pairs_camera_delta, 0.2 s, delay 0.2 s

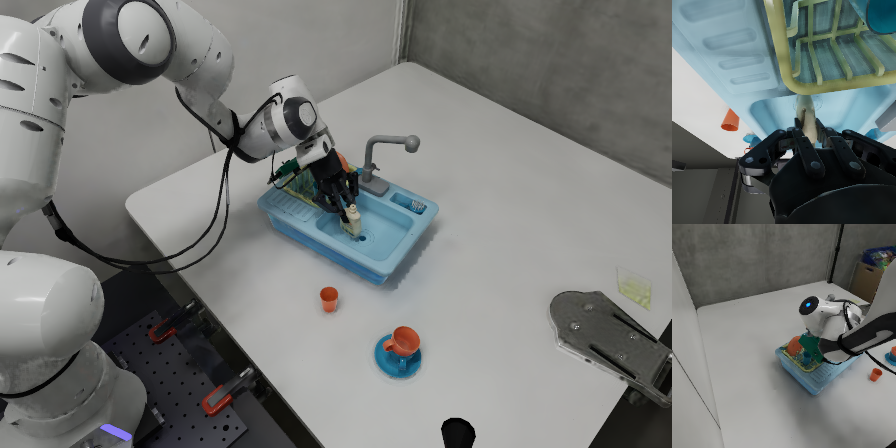R 31 -21 1061, 42 84 34, 71 -54 46, 25. Camera 878, 1 -67 -74

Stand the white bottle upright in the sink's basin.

position x=+2 y=+10 z=+5 rotation rx=-1.6 ry=-0.7 rz=-0.1 grip=-25
